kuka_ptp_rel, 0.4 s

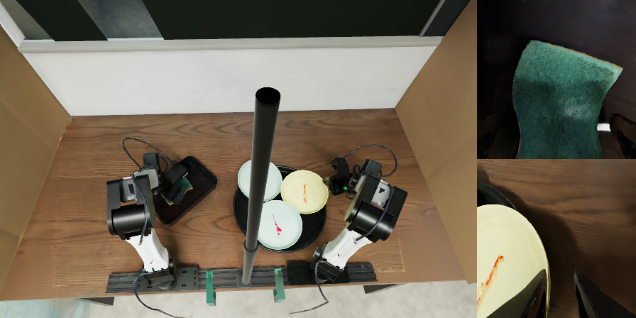R joints -34 99 46 -14 -37 -42, 338 -352 59, 59 33 -74, 34 -93 -13, 24. L joints 9 102 49 -22 18 46, 338 252 25, 30 -26 -92, -64 -77 1, 92. Camera -156 33 998, 54 -3 -84, -4 -100 1

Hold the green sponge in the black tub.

R: PTP_REL {A1 0.14, A2 -0.03, A3 -0.30, A4 0.20, A5 0.22, A6 0.24}
R: GRIP(22.8)
L: PTP_REL {A1 0.00, A2 -0.02, A3 0.26, A4 -0.24, A5 0.00, A6 -0.02}
